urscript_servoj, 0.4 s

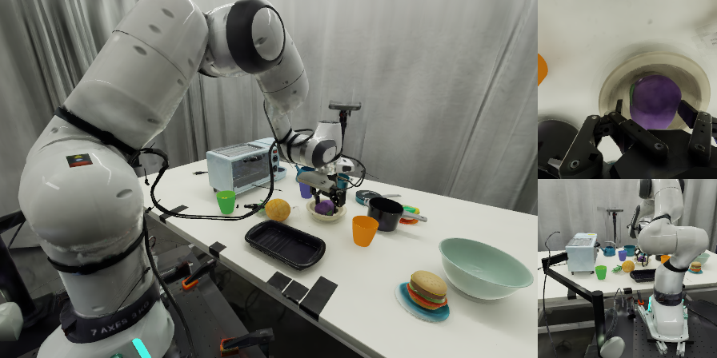R joints 6 38 0 -104 1 152 3, 682 80 38, 15 2 -99, -5 100 2, 81. Camera 28 -379 468, 58 73 -37, 78 -62 0
servoj([0.1068, 0.6689, 0.0064, -1.8233, 0.0116, 2.6524, 0.0507])
rq_move(20)

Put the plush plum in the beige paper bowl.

servoj([0.1213, 0.6692, -0.0037, -1.8218, 0.0092, 2.6495, 0.0684])
rq_move(21)
